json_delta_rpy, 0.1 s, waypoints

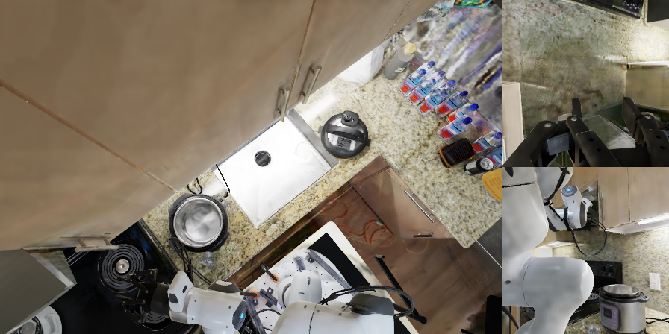R 428 348 754, 76 62 -21, -63 78 1, 41. Camera 300 -9 1690, 17 -14 -98, -64 -77 0

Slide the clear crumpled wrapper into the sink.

{"arm": {"position": {"x": 0.3, "y": 11.7, "z": -80.5}, "rotation": {"roll": -1.7, "pitch": 7.2, "yaw": -2.8}}}
